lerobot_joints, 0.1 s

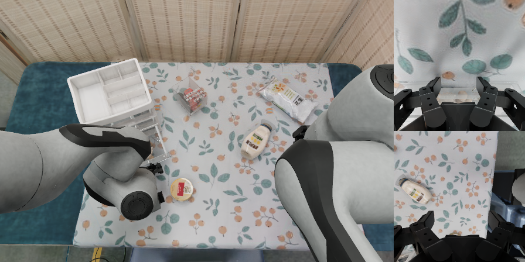R joints -1 -40 -1 -154 0 112 45, 323 -257 306, -3 1 -100, -100 2 3, 85. L joints 18 19 -29 -149 122 153 -10, 422 156 19, 49 17 -86, -33 95 0, 58. Camera 180 -33 863, 41 0 -91, -4 -100 -1
{"right_j1.pos": -0.8, "right_j2.pos": -40.5, "right_j3.pos": -0.7, "right_j4.pos": -154.2, "right_j5.pos": -0.2, "right_j6.pos": 112.0, "right_j7.pos": 44.9, "right_grip.pos": 100, "left_j1.pos": 17.6, "left_j2.pos": 18.8, "left_j3.pos": -28.7, "left_j4.pos": -148.6, "left_j5.pos": 121.9, "left_j6.pos": 153.3, "left_j7.pos": -10.4, "left_grip.pos": 68}

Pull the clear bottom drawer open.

{"right_j1.pos": -0.8, "right_j2.pos": -40.5, "right_j3.pos": -0.7, "right_j4.pos": -154.2, "right_j5.pos": -0.2, "right_j6.pos": 112.0, "right_j7.pos": 44.9, "right_grip.pos": 100, "left_j1.pos": 17.8, "left_j2.pos": 18.1, "left_j3.pos": -28.8, "left_j4.pos": -148.8, "left_j5.pos": 121.7, "left_j6.pos": 153.4, "left_j7.pos": -10.8, "left_grip.pos": 77}
